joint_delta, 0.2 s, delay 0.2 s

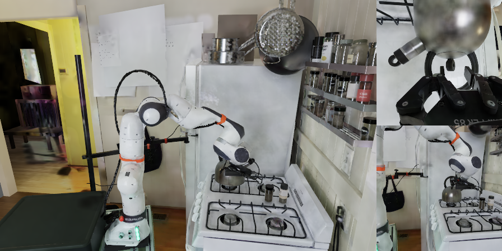R joints -6 5 4 -126 76 115 -125, 575 184 201, 21 88 -43, -97 23 1, 43. Camera 78 -1101 795, 17 94 -28, 98 -18 0

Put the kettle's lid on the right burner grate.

R528529527518530545494501
